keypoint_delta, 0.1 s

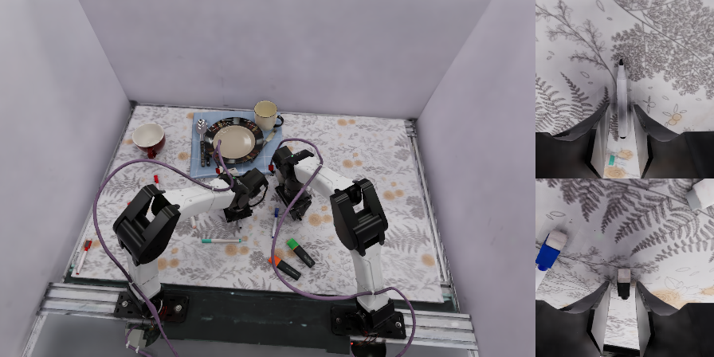R 110 929 441, 0 100 0, 87 0 49, 24. L -88 926 429, -16 92 37, 93 3 35, 23. Camera 943, 1 85 53, 100 -1 0

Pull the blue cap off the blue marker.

R500486500496500498504500502 L501498500506500501498501498
